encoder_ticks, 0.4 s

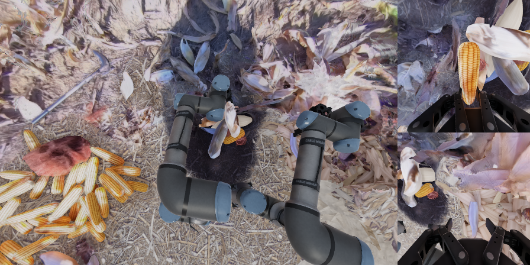R joints -117 -88 -104 -89 93 -28, 317 -504 224, -14 13 -98, 0 -99 -14, 87. L joints -104 -109 -96 -70 95 55, 529 -36 118, -6 9 -99, -93 -36 2, 36. Camera 214 93 1144, 17 -6 -98, -8 -100 4
711,1049,869,1032,3111,1728,87,864,810,956,1256,3124,2669,36

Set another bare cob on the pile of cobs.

711,1049,869,1032,3111,1728,88,864,832,991,1199,3123,2669,0
